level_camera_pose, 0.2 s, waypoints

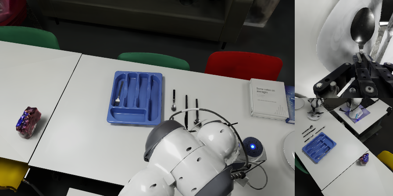R 414 1069 347, 16 97 18, -74 0 67, 7. Camera 1110, 0 84 55, 100 0 0
R603767337516597518426500567007

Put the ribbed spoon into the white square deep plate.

R603767336517597519426500567000
